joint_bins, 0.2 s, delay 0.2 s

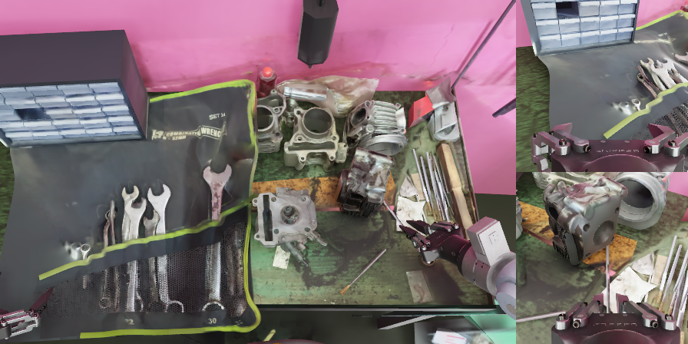R joints -108 23 40 125 54 -26 4, 351 -277 17, 58 30 -76, 45 -89 0, 17. L joints 98 -70 -88 -113 -8 29 71, 289 456 88, 73 -29 -61, -35 -94 2, 103. Camera 114 51 918, 39 -3 -92, -9 -100 0

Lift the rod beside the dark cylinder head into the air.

129 122 123 127 132 134 132 41 128 128 128 128 128 128 128 255
